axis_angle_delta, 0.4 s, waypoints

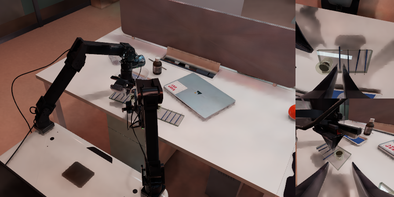R 358 29 48, 63 72 -28, 75 -66 0, 58. L 381 113 41, -13 -1 -99, -12 99 1, 13. Camera -508 -617 940, 65 43 -63, 56 -83 0

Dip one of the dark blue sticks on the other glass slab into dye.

right position: 0.0 0.0 0.0; rotation: 0.06 -0.04 1.00 0.6; gripper: 5.8
left position: -0.4 -0.4 -0.1; rotation: 0.06 -1.00 -0.02 7.9; gripper: 1.4
